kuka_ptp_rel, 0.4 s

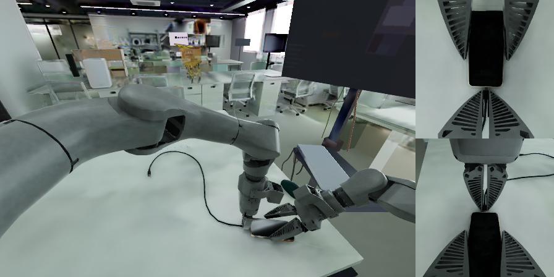R joints -50 -71 -16 -100 27 -6 66, 413 -208 23, 8 70 -71, 99 -11 1, 72. L joints -43 -8 110 -75 -60 66 -36, 423 -117 18, 0 0 -100, -99 10 0, 10. Base. Camera 41 25 607, 87 0 -50, 0 -100 1

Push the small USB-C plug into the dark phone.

R: GRIP(32.4)
L: PTP_REL {A1 -0.09, A2 -0.10, A3 0.01, A4 0.05, A5 -0.24, A6 0.19, A7 0.11}
L: GRIP(4.2)
